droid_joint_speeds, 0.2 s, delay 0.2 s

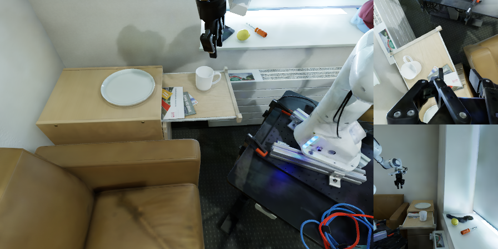R joints 7 -18 15 -134 -5 107 7, 387 128 396, -10 -20 -97, -26 95 -17, 50. Camera 112 624 761, 37 -47 -80, -79 -62 0

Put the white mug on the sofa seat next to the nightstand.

[-0.18, 0.38, -0.22, -0.07, -0.06, 0.63, -0.26, 0.44]
